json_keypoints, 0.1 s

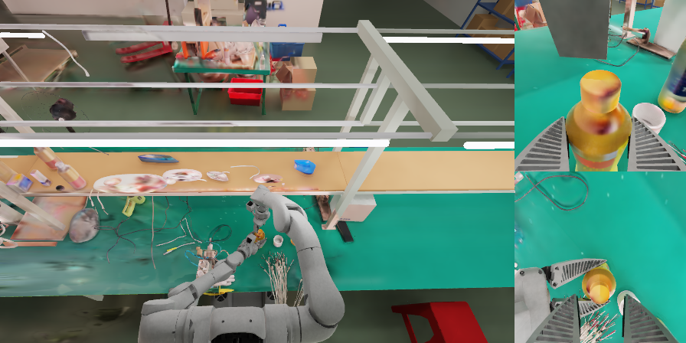R 543 -90 262, 1 1 -100, 76 -65 0, 58. L 542 -94 133, 68 -48 -56, -58 -82 0, 79. Camera -59 -32 1576, 62 -3 -79, -3 -100 2
{"right": {"points": [541.8, -91.5, 381.5, 513.4, -65.1, 261.5, 572.2, -115.7, 261.5]}, "left": {"points": [460.7, -36.2, 200.5, 513.2, -133.9, 133.1, 570.3, -53.4, 133.2]}}

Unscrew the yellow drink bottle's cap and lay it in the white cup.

{"right": {"points": [540.6, -92.6, 379.5, 511.8, -67.0, 259.4, 570.9, -117.6, 259.6]}, "left": {"points": [460.7, -36.0, 200.6, 515.1, -130.9, 133.2, 568.3, -56.0, 133.3]}}
